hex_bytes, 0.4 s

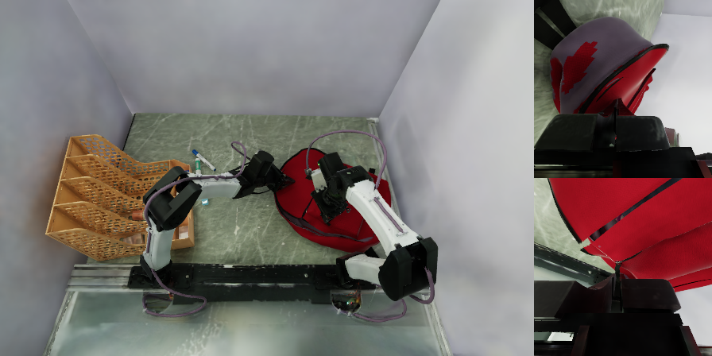R 222 832 356, -11 99 12, 87 3 49, 8. L 115 865 518, 67 54 50, 44 -84 33, 0. Camera 960, 3 85 52, 100 -3 0

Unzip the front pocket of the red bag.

8DE87782B7517FCB91FFF7FE7F98047FA7FE802FFF
